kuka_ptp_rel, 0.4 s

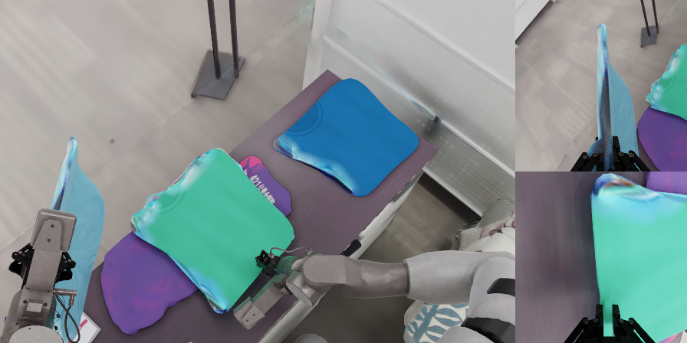R joints 0 38 -41 -108 -57 41 53, 365 -183 48, 47 0 -88, 88 1 47, 10. L joints -52 40 39 -110 -19 68 -27, 561 114 424, 72 -38 -58, -67 -62 -42, 10. Camera 142 58 1195, 32 -32 -89, -71 -71 0

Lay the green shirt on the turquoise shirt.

R: PTP_REL {A1 0.04, A2 -0.06, A3 -0.03, A4 0.06, A5 -0.01, A6 0.00, A7 -0.03}
R: GRIP(0.0)
L: GRIP(0.0)
